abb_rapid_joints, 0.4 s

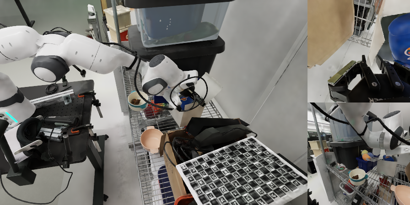R joints -11 74 8 -49 -9 165 -25, 932 -109 158, 67 -5 -74, -24 93 -27, 32. Camera 613 -675 776, 9 69 -72, 99 -13 0
MoveAbsJ [-11.4,74.2,8.1,-48.9,-9.1,165.4,-25.2], vmax, fine, tool0;
g_MoveTo 32.5;

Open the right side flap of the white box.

MoveAbsJ [-11.6,74.0,8.2,-49.1,-9.6,165.6,-24.7], vmax, fine, tool0;
g_MoveTo 0.1;
